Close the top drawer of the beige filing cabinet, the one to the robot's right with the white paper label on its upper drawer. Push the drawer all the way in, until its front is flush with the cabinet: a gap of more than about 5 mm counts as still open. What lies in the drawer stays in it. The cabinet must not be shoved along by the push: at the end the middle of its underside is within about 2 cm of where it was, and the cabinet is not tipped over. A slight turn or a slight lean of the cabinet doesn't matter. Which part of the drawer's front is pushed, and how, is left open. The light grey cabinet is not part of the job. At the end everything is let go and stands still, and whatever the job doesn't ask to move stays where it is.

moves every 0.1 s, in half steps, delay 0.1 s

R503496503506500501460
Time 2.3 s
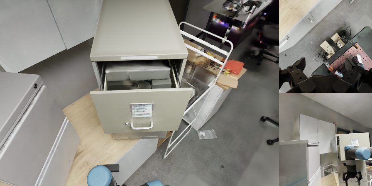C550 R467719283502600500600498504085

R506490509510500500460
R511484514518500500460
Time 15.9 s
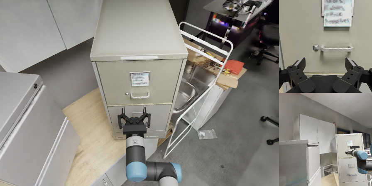C550 R492662364496500600600500504085

hold
hold
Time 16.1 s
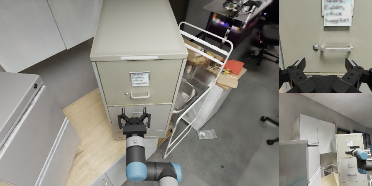C550 R492662364496500600600500504085

hold
hold
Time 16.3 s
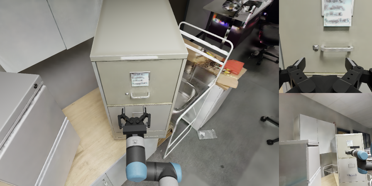C550 R492662364496500600600500504085

hold
hold
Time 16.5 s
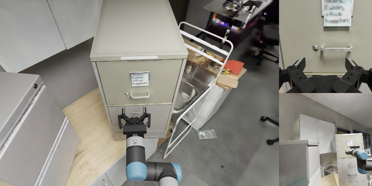C550 R492662364496500600600500504085

hold
hold
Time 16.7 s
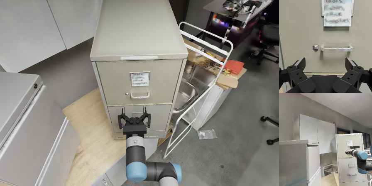C550 R492662364496500600600500504085

hold
hold
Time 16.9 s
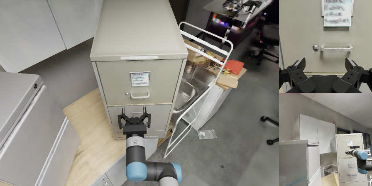C550 R492662364496500600600500504085

done
